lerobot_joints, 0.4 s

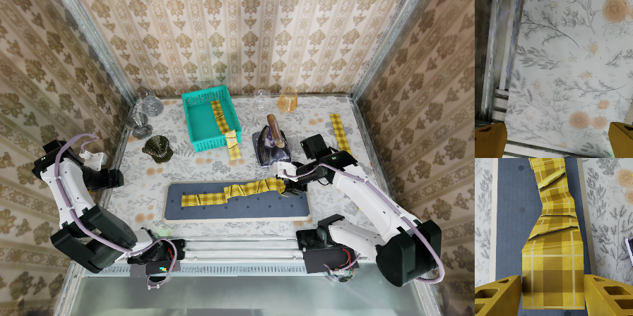R joints 15 60 44 -55 -34 -62, 176 -154 131, 10 61 -79, 99 -11 5, 44. L joints 35 76 68 -72 6 28, 203 445 157, 19 3 -98, 18 -98 1, 70. Camera -124 1 852, 50 -1 -87, -7 -100 -3
{"right_j1.pos": 15.2, "right_j2.pos": 60.0, "right_j3.pos": 44.3, "right_j4.pos": -54.6, "right_j5.pos": -33.7, "right_j6.pos": -61.9, "right_grip.pos": 47, "left_j1.pos": 35.3, "left_j2.pos": 75.5, "left_j3.pos": 68.2, "left_j4.pos": -72.4, "left_j5.pos": 5.6, "left_j6.pos": 27.8, "left_grip.pos": 75}

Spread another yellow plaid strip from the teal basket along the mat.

{"right_j1.pos": 1.0, "right_j2.pos": 63.3, "right_j3.pos": 39.1, "right_j4.pos": -61.8, "right_j5.pos": -34.7, "right_j6.pos": -82.4, "right_grip.pos": 44, "left_j1.pos": 35.3, "left_j2.pos": 75.5, "left_j3.pos": 68.2, "left_j4.pos": -72.4, "left_j5.pos": 5.6, "left_j6.pos": 27.8, "left_grip.pos": 76}
